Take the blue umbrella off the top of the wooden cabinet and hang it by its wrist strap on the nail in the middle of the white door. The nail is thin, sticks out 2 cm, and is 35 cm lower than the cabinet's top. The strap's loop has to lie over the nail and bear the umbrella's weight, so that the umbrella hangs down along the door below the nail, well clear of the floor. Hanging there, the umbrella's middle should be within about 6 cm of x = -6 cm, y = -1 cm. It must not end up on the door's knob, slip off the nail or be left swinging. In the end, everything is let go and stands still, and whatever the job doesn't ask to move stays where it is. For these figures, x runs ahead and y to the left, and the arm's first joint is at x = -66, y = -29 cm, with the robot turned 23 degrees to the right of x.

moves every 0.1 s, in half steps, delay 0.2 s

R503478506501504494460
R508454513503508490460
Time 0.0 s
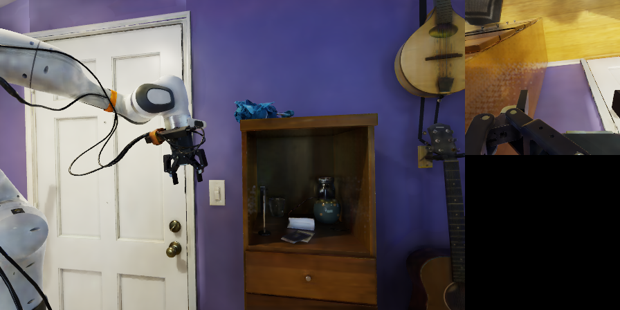C501 R461527435514599500407513533087e359462358

R513410524503516477460
R518372532504522469460
R523350533503526463460
R522342531503528461467
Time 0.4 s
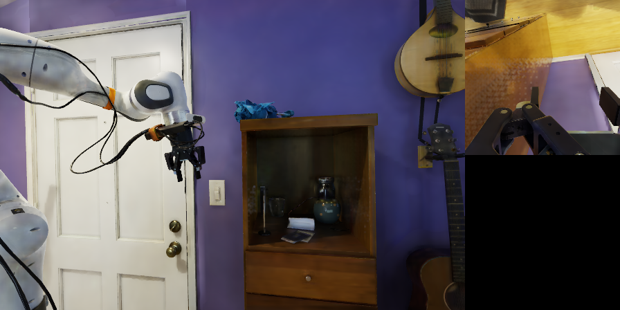C501 R462523437517599501408515536066e358462358

R524342529503530461476
R524342527503532463486
R530346530503532463495
R539348533503534463500
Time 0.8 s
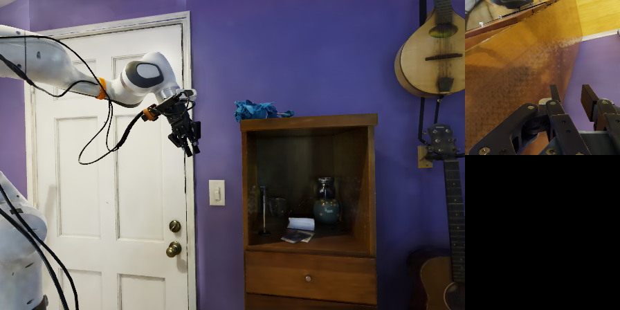C501 R465498444538592502419533548026e355462360

R562360540501534464500
R583370546501534464500
R597400546502530469500
R601424543503528475500
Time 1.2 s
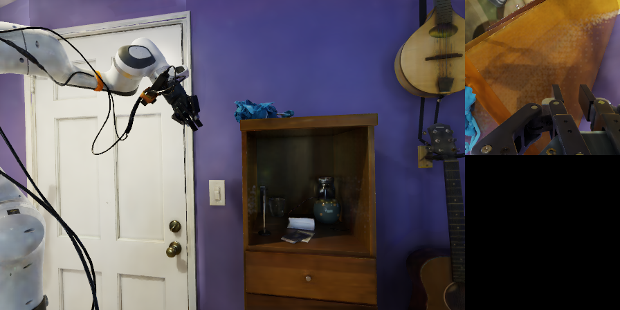C501 R468478448555584500432544559024e355461364

R602438541503524477500
R579454532502518484500
R579454534502516482500
R581450534503516479500
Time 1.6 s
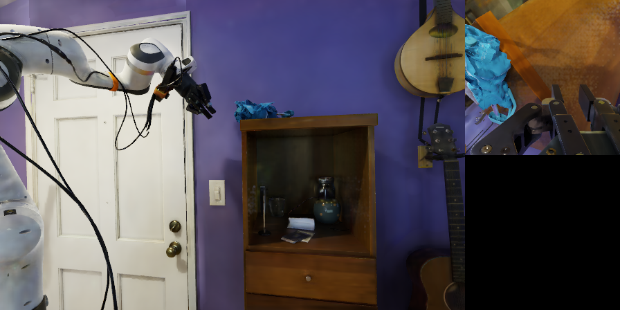C501 R481465455566575492448553568024e363459375

R588446537505518477500
R573456531504514481500
R579462532504514481500
R587462531504514481500
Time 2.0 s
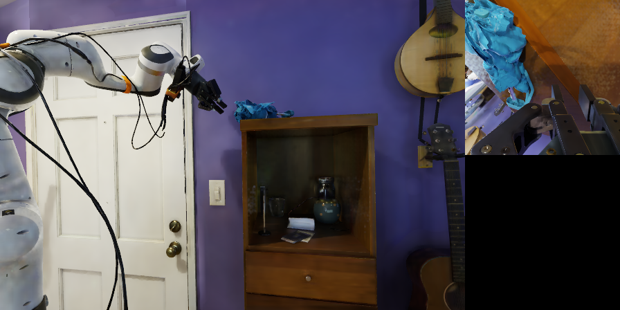C501 R491460459572569488458556571024e369458382

R597460532505516479500
R578468526504512483500
R585478519504512483500
R590486512504510483500
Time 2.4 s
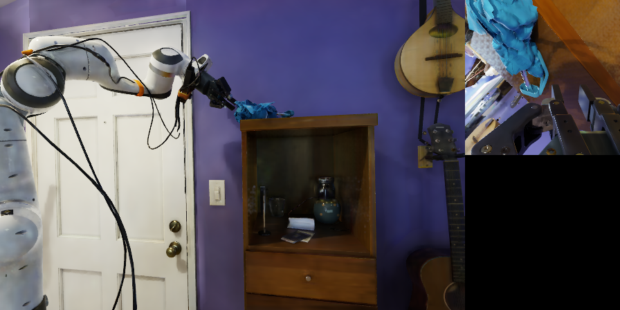C501 R502456462576563484467558574024e377459389

R586488509504510485500
R581498501504508487500
R572504498503506490500
R562506494503506492500
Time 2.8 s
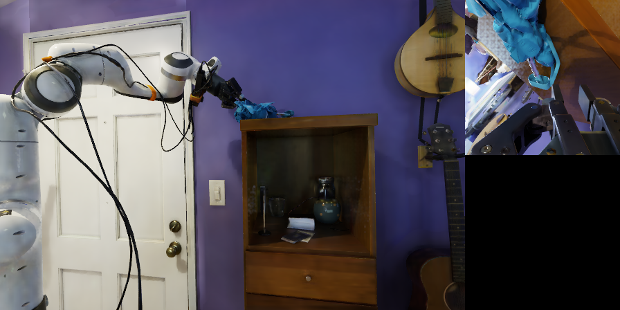C501 R512456463579558482474559576024e383461393

R552504493503504492500
R544500494501504492500
R535498493501502494500
R531496494501502494500
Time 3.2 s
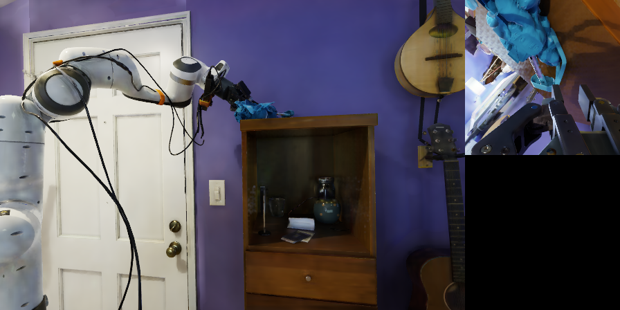C501 R520459463580557480477559577024e387462396

R529496494501502494500
R529496494501502494500
R530498496501502494500
R526498497501502494500
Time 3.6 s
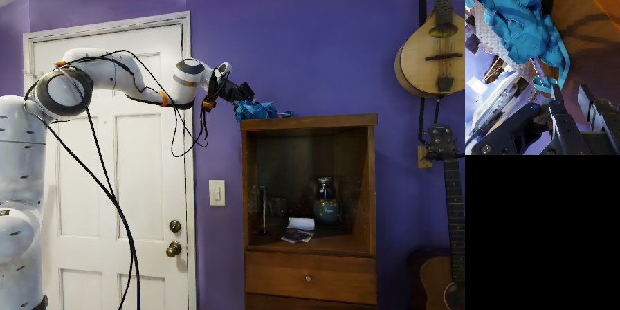C501 R524460462581556480478559577024e388462396

R522496497501502494500
R516492498
R514490498
R512490498
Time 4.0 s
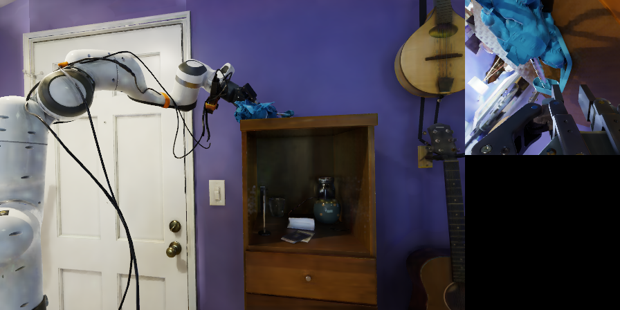C501 R526461461581555480479559578024e389463397

R512490498
R510492499
R508494499
R506496499
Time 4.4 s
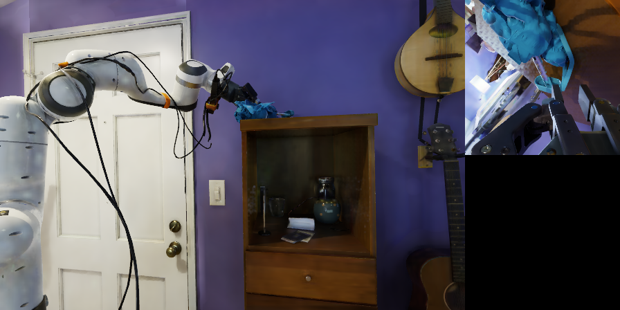C501 R527461461582554480480560578024e389463397

hold
hold
hold
hold
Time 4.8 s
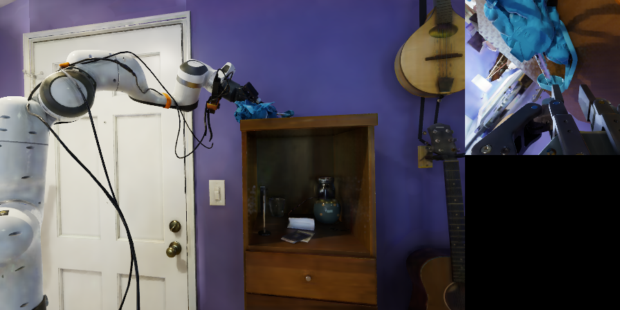C501 R528460461582553479481560578024e390463397

hold
R518514502
R539530503500498500500
R553538503
R557540503500496502500
R543530502
R528520500
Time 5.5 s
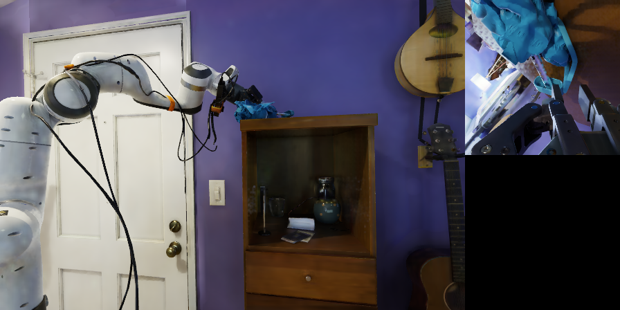C501 R533464461582553480480560578024e392464398

R518512500
R514510500
R514512498
R516514498
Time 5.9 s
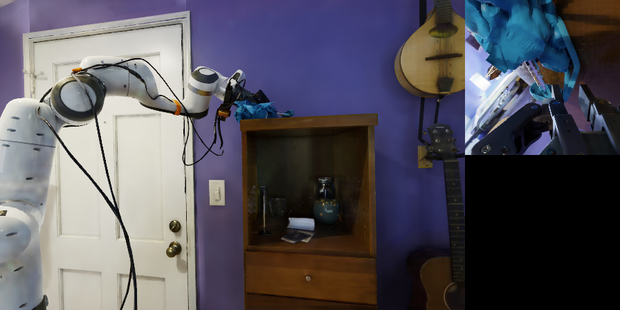C501 R538467461583553480480560578024e396465399

R516516498
R512514498
R512512498
R510512499
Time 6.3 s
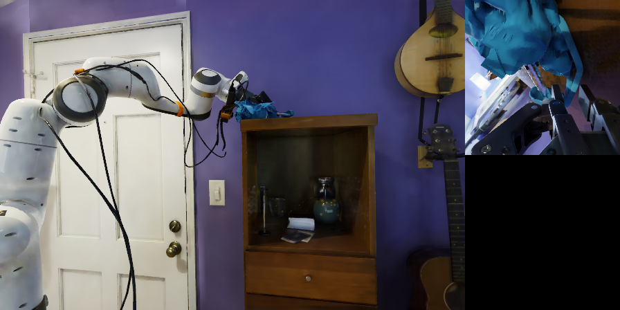C501 R541469460583553480480560578024e397466400

R510512499
R506508499
R502506502
R498504502
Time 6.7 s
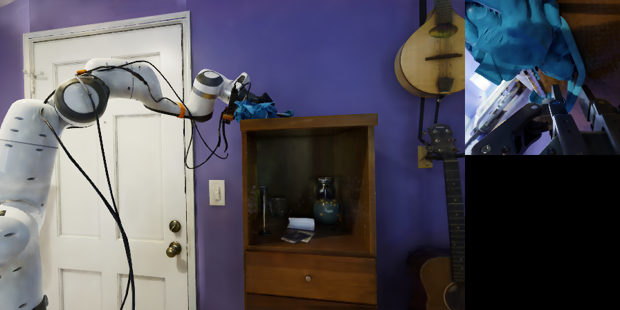C501 R542470460583553480481560577024e398466400

R498502502
R498502502
R498502502
hold
hold
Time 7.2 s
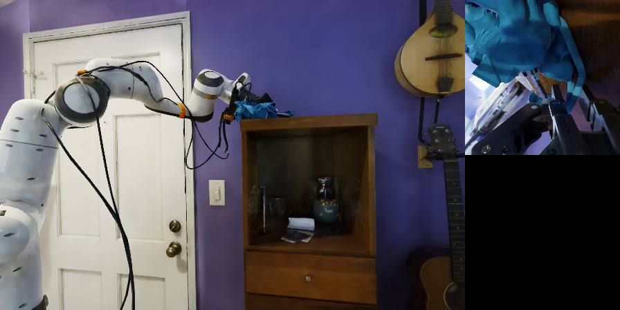C501 R543471460582553481480559578024e398466400

hold
hold
hold
R500502500500500500476
